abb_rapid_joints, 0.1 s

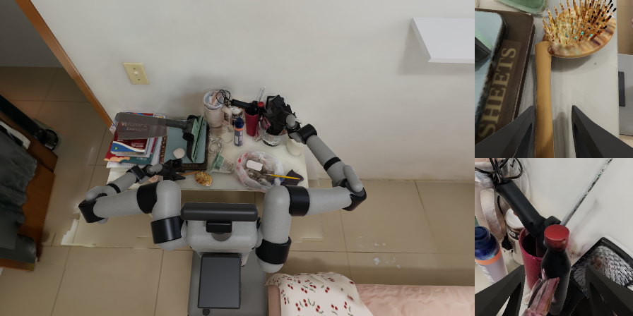R joints -39 64 -40 -107 52 14 -14, 580 -169 271, 70 57 -43, 68 -72 16, 54. L joints -17 74 -45 -98 20 -15 -46, 357 234 24, 12 -71 -70, -99 -16 -1, 33. Camera -176 -39 1235, 47 1 -88, 4 -100 1
T_ROB_R: MoveAbsJ [-39.3,63.5,-40.0,-107.0,51.9,14.1,-14.4], vmax, fine, tool0;
T_ROB_R: g_MoveTo 54.1;
T_ROB_L: MoveAbsJ [-16.5,73.5,-45.2,-98.0,20.1,-14.8,-46.2], vmax, fine, tool0;
T_ROB_L: g_MoveTo 33.0;

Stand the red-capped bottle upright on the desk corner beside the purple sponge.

T_ROB_R: g_MoveTo 54.3;
T_ROB_L: MoveAbsJ [-17.7,76.7,-46.2,-101.2,22.0,-14.7,-45.3], vmax, fine, tool0;
T_ROB_L: g_MoveTo 34.1;
